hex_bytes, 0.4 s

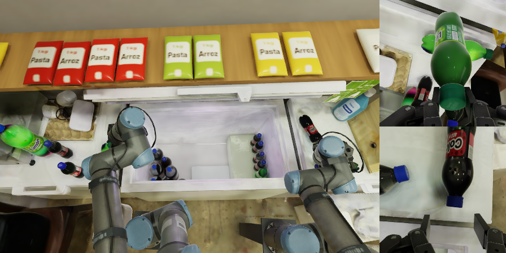R 575 1007 238, 36 93 4, 11 0 -99, 55. L -372 885 291, -55 83 -3, 30 16 -94, 31. Camera 1634, -3 92 39, 100 3 0

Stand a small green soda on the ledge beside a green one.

7FC8298F87AA7D890C5D8D8FA168B97A97A66FEC6B
